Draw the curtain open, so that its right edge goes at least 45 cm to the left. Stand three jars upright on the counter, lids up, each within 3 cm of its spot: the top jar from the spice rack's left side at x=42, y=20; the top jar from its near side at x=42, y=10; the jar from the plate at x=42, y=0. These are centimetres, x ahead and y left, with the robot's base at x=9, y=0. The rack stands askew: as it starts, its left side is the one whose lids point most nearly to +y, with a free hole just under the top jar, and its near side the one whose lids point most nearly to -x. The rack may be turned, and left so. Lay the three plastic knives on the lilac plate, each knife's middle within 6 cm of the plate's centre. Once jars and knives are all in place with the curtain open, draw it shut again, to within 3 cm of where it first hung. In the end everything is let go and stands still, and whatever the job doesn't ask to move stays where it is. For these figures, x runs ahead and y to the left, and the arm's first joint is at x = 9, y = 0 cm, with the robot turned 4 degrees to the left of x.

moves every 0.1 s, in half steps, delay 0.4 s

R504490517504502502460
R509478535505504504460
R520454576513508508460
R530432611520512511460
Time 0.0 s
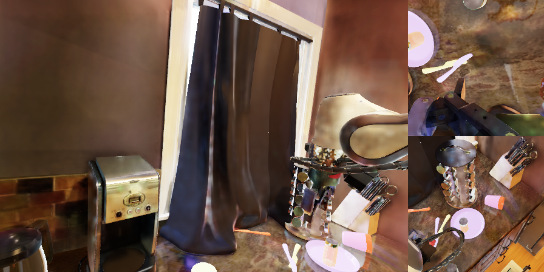C506 R586568388506598518421515441088e658482285

R538414641523514513460
R542404658525514515460
R544402666526516514460
R543402669526516514462
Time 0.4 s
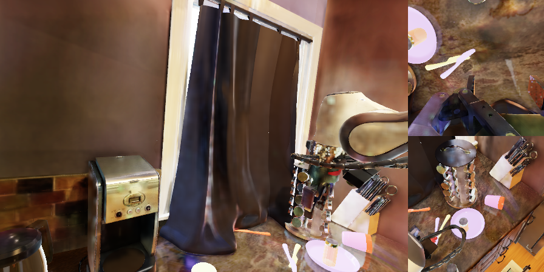C506 R588563395502597522418515445057e657482285

R541404670526516514472
R541404670526514514481
R544406674526514514490
R545408675525516512500
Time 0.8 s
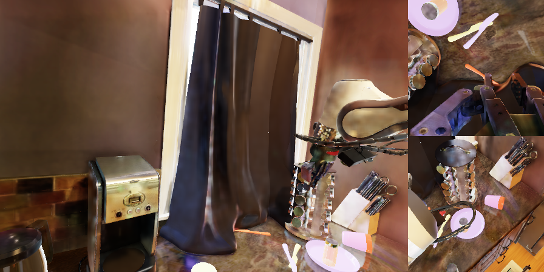C506 R594549417496593536411513456019e652479288

R548414680525516512500
R549418682525516512500
R554426686528516512500
R556432687526516514500
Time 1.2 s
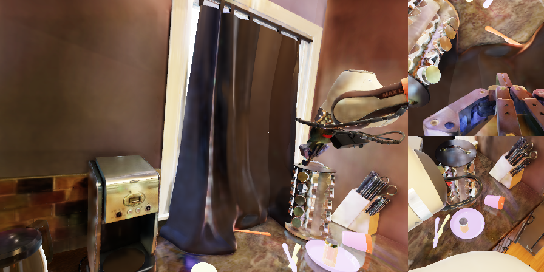C506 R600535441491586550406509466000e648475297

R558440688527518515500
R558446691526518516500
R559454692526516516500
R563458695527516515500
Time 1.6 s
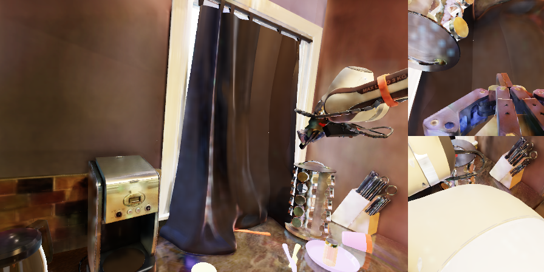C506 R609523466490577563403506476000e644471311

R567466697527516515500
R567470697529516514500
R568478698529516514500
R566482699529516514500
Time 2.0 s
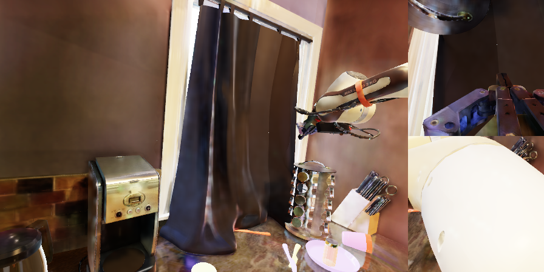C506 R619515491489567574401499487000e640470329

R570486702531516513500
R576486703531516513500
R577488704531516513500
R578486703532518515500
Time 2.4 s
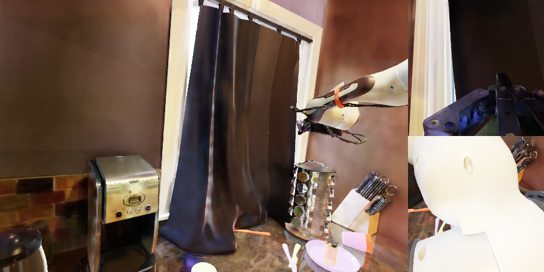C506 R630512516491555583401489496000e635475350

R569486686529516514500
R558486666528514512500
R538486627522508511500
R523484593518504509500
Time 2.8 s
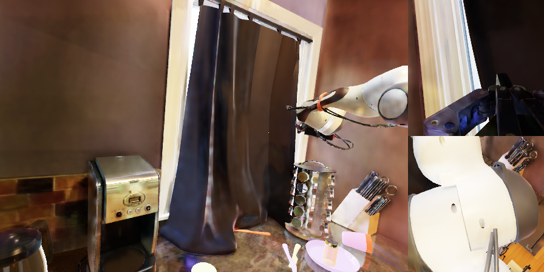C506 R641512542496544590402482504000e633487372

R509484559512502507500
R500484536508500504500
R496486522
R495490513
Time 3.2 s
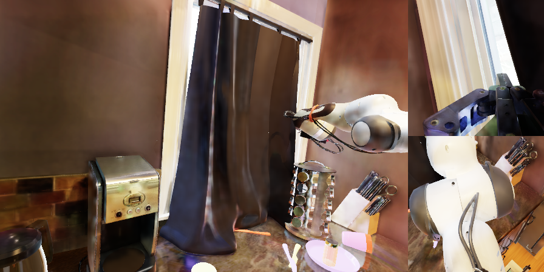C506 R650512560500535594403478508000e634503388

R498496508
R500500507
R502502506
R501502504
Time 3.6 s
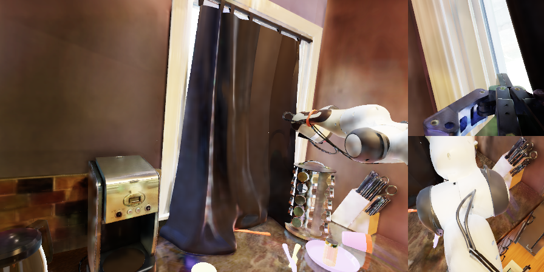C506 R650510564500531595403476508000e635510393

hold
hold
hold
hold
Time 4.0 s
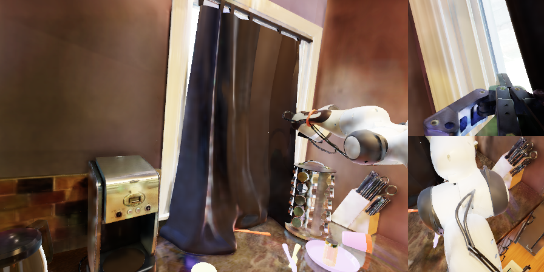C506 R650510565500531595403476508000e635511394

hold
R487500513503498501500
R473500528506498501500
R462500540508496502500
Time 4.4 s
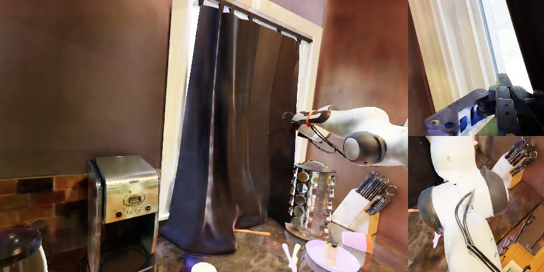C506 R650510565500531595403475508000e635513395

R463502545512498499500
R468502539509498496500
R482502527508500494500e522618539
R494498516507500495500
R496494505505502497500
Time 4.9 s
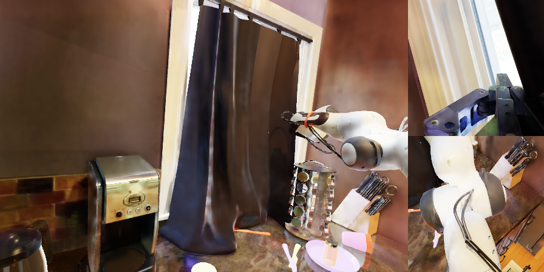C506 R646510568497530595404473505000e636519398

R491490497
R482490491e476442483
R474490486
R470492484
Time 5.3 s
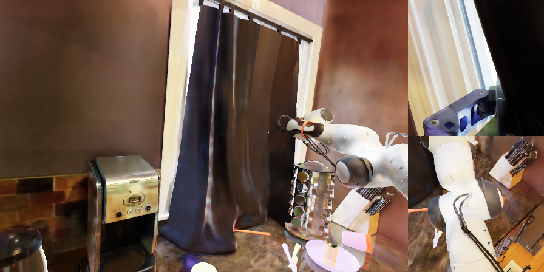C506 R642511572497527596403474504000e636530402

R465494480
R453494474498496497500
R441496467495494496500
R422496457492488496500
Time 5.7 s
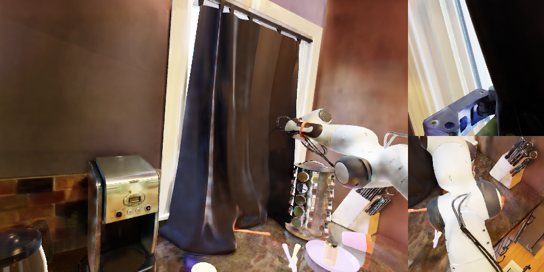C506 R640511572497526596404474505000e635529402

R403496447488484496500
R382496433484478494500
R361496421479474495500
R337498408477468494500
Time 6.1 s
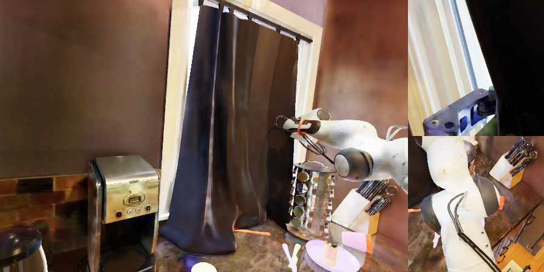C506 R637511570497527596403474504000e632522399

R320498396472464495500
R304496387472460495500
R297496380472458495500
R294496379476456493500
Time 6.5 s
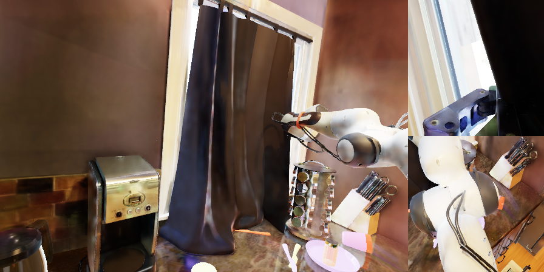C506 R627511564491534593403477499000e629510393

R298494379477456491500
R304494380483456490500
R311494382485456489500
R317496385489456488500
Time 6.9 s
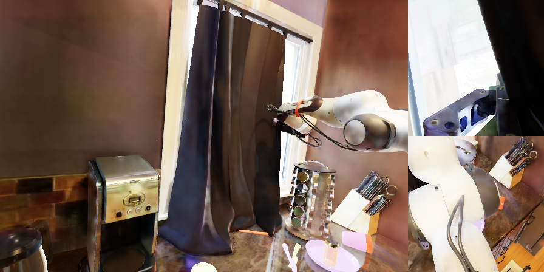C506 R605511552476548585404477486000e626498384

R323496386491456487500
R328496387491456487500
R334496388491456487500
R341498391493456486500
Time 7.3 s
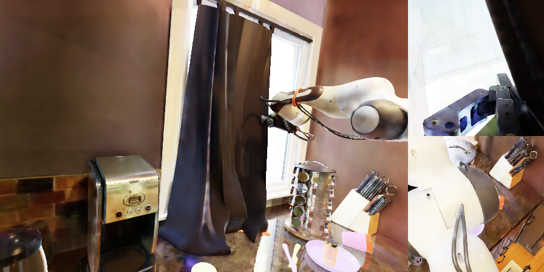C506 R579511538461556573408477469000e623492377

R347498394491456484500
R373498407493462486500
R395498421494470487500
R428500445498478489500
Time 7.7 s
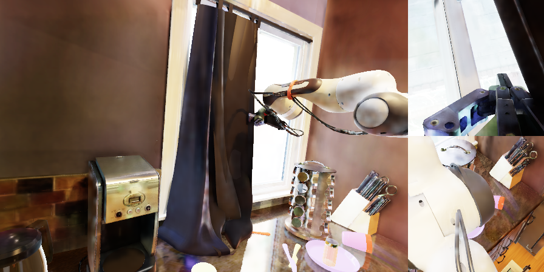C506 R555511525449561560415477452000e620490374

R451502461500484490500
R469504475502488492500
R478504481502492492500
R481504484503492493500
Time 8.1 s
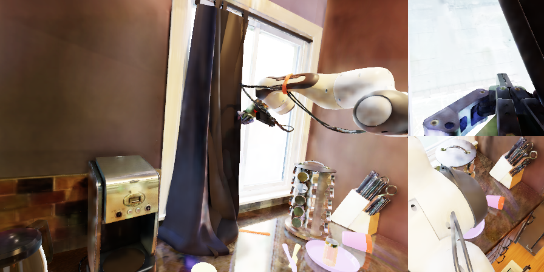C506 R539510515443565549423477441000e617490373

R483504485503494493500
R484504487503494493500
R484504487503494493500
R485504489502494496500
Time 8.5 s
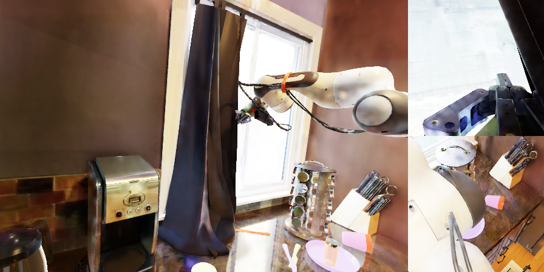C506 R538510513442566548424478439000e617490373

R489504491
R494504495
R501504497
R502504499
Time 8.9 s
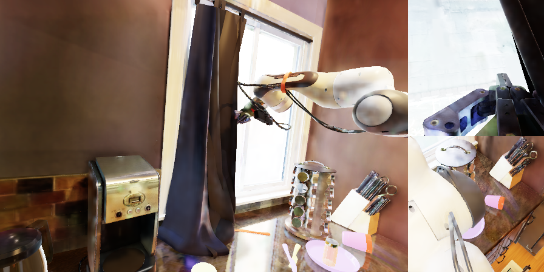C506 R536510512443567547425480437000e616490373

R502504499
R502504499
R502504499
hold
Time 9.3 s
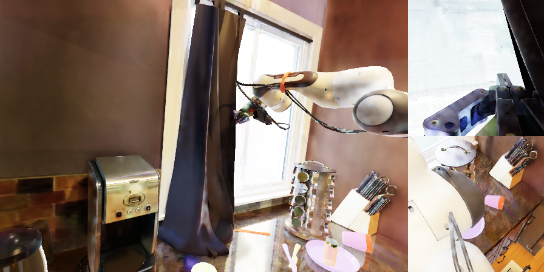C506 R535510511442567547426480436000e616490372

hold
R503498501
R503498501
R503496501
R522498490502508499500
R540500480501514497500
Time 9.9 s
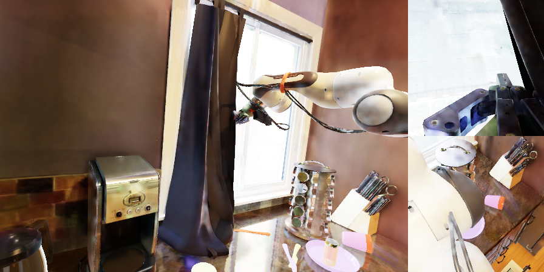C506 R535511511442567546426480436000e616489372

R583502458501530494500
R620502438500544493500
R652504411500556493500
R671510388498562494500
R679522372498566494500
R678536364499568496500
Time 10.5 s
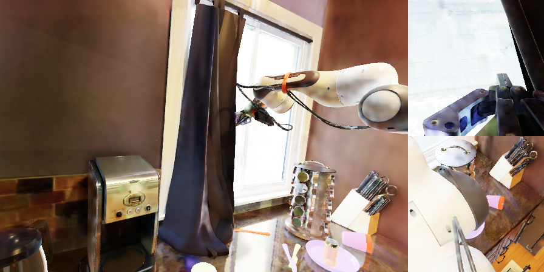C506 R541512509448568552420483443000e619484365

R670550359501566497500
R659558357502564499500
R651564360502564499500
R646566363504564499500
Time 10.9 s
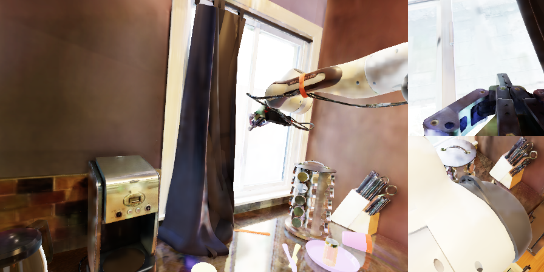C506 R565514497473571564405490471000e627474347

R642574371505566497500
R642582378504568495500
R625590407504566495540
R609594433504564495540
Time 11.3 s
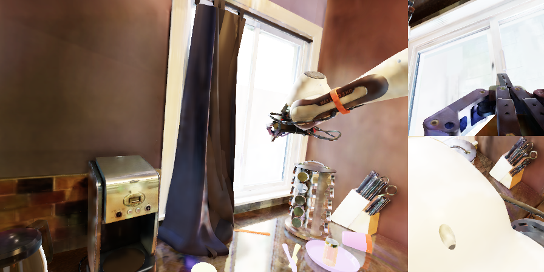C506 R588524479497572569400494503000e635470328

R581600473505558497540
R558604504507554495540
R537586523506544498540
R520568532504534499539
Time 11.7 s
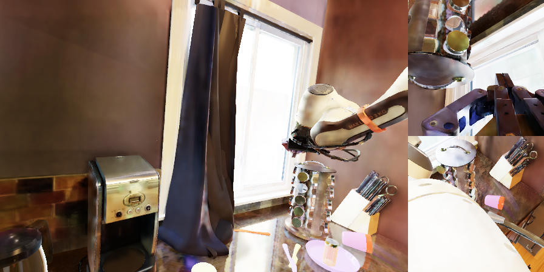C506 R606540463523572566406499534012e635470316

R510534532504522502530
R503506532505514504521
R500488529507508503512
R501482523507506503500
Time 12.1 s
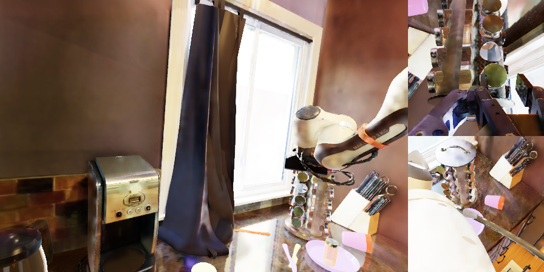C506 R614556461539570559416502554048e631470319

R502482521506506501500
R501484519506506501500
R500488517504504502500
R499494513
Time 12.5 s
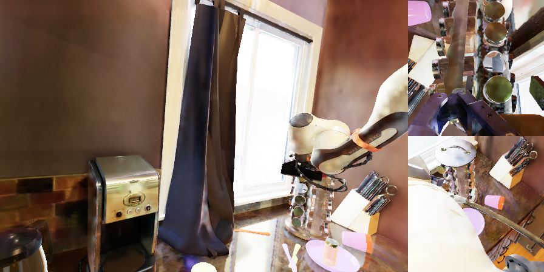C506 R614559462541571558417502556069e630470324

R500500507
hold
hold
hold
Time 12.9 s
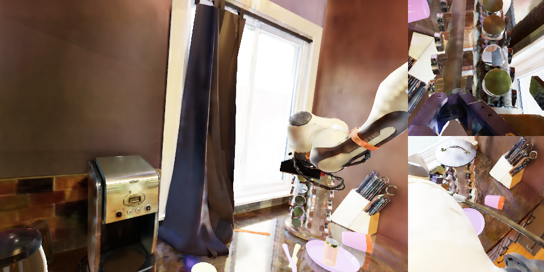C506 R614557464542570558419500558069e630470325

hold
hold
R508506512
R518512526
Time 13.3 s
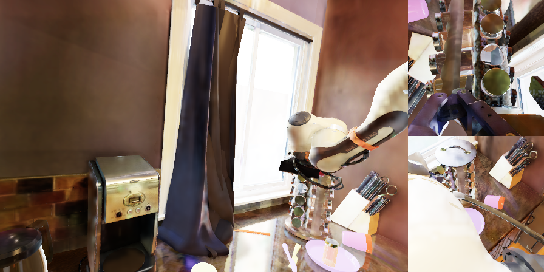C506 R614557465542570558419500558069e630470326

R530524547500498500500
R537534564
R530536562
R521534556499496506500
R511526541499494506500
R503516529501494504500
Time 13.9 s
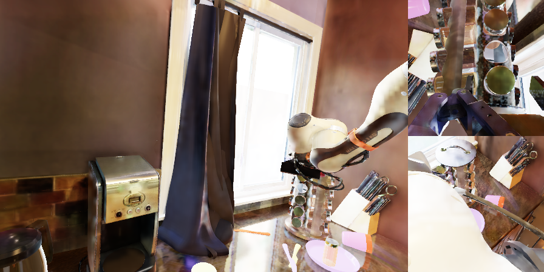C506 R619559469544569558419501559069e631470329

R498508518501496504500
R496504512
R494502509
R495502506
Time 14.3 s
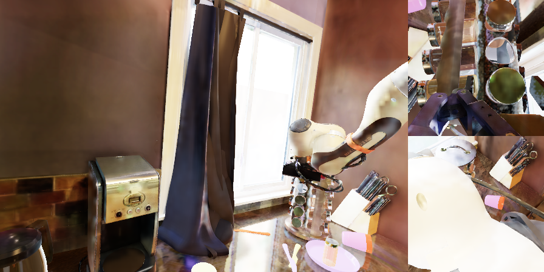C506 R623563475543569558419502559069e631471336

R496504505
R496504505
R495504503
R497502502
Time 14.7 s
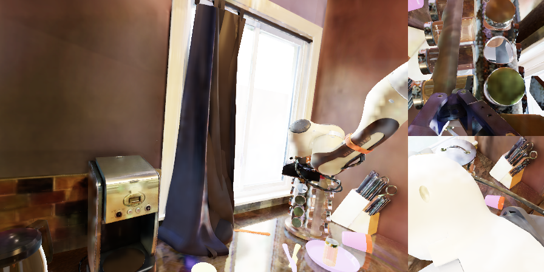C506 R622563476543569558419502558069e632471337

hold
hold
hold
hold
R499500498500498500460
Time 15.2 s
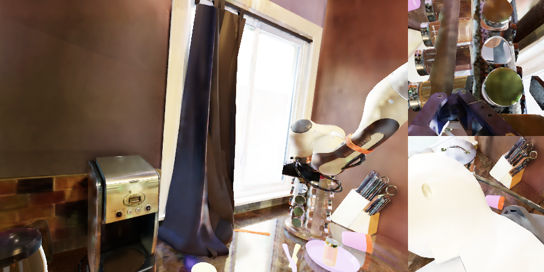C506 R622563477541570558418500558069e632471338

R499500498500500500460
R501500497500500500460
R501500497499500498460
R501500497499500498460
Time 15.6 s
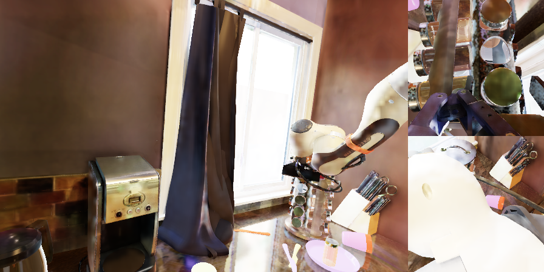C506 R622563477541570559418500557066e632471338

R501500497499500498460
R501500497499500498460
R501500497499500498460
hold
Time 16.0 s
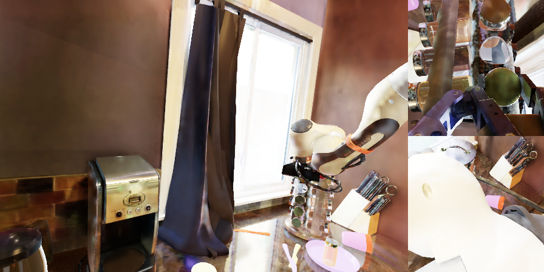C506 R622563477541570559418499557045e632471338

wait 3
R499502496505500497490
R498502494510500493490
R496502491513502491490
R497502488516504491490
R491500480514504495490
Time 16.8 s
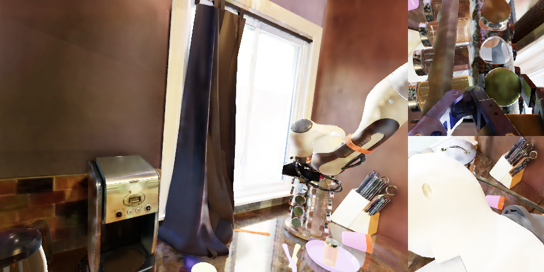C506 R622563477541570559418500557045e632471338

R485498471511504498490
R480498463507504500490
R478498457506504501490
R478496454
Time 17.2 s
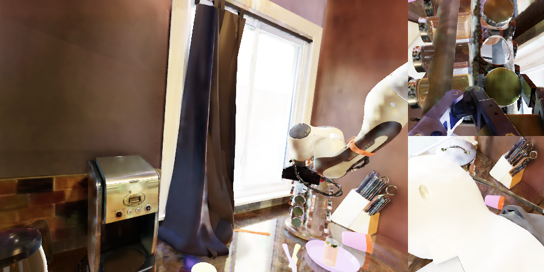C506 R621564477544564563417502556045e631471337

R480496453
R480496453
R482496452502504503490
R476494444502506503490
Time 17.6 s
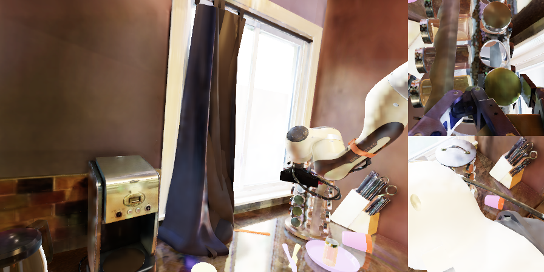C506 R618563473545562564417502556045e631471335

R471494437502506503490
R468492435502506503490
R470492435503506505490
R484490452503506505490
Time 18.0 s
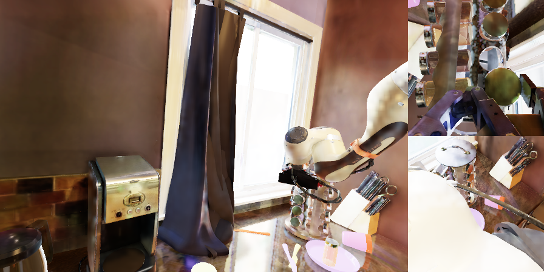C506 R614563468544562565417502555045e630470331

R497488468503508505490
R506486481502508503490
R508488487502508503490
R507490488502506503490
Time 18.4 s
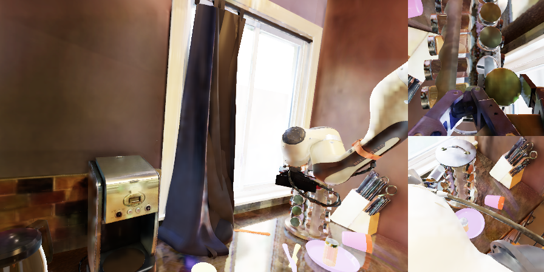C506 R608564461544562565416502554045e629470327

R505490489502506503490
R503490491504504502490
R503492493
R504496495
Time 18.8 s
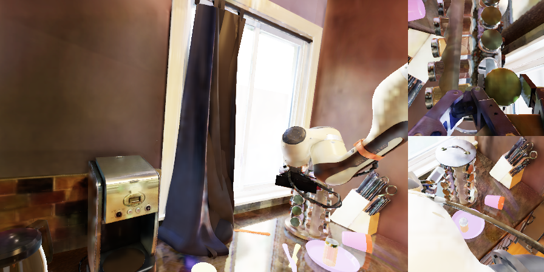C506 R609564460544562564417502556045e629470324

R504498499
R504500502
hold
R499502503
